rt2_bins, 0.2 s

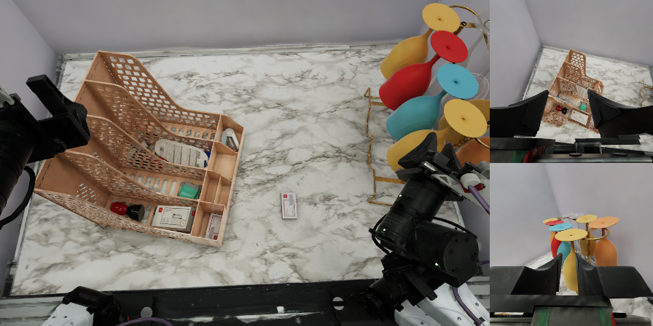R 242 -349 321, 76 -61 23, -57 -80 -21, 26. L 283 273 399, 94 9 -34, 13 -98 12, 87. Camera 17 -9 797, 40 -1 -92, -5 -100 -1

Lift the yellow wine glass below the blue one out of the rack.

0 135 124 126 125 133 120 179 128 128 128 128 128 128 0
